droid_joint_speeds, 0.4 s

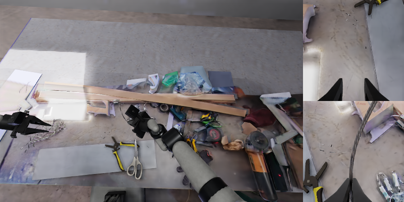R joints -21 90 -47 -121 50 1 -37, 359 -195 133, 24 76 -61, 87 -45 -21, 3. L joints -41 78 -62 -108 32 -8 -58, 344 170 154, -10 -75 -66, -99 5 10, 23. Camera 235 -278 691, 39 -4 -92, -4 -100 3

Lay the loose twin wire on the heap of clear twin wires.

[0.32, -0.56, 0.13, 0.32, -0.17, -0.87, -0.48, 1.00, 0.32, -0.27, 0.07, 0.05, 0.82, -0.31, -0.03, 0.74]
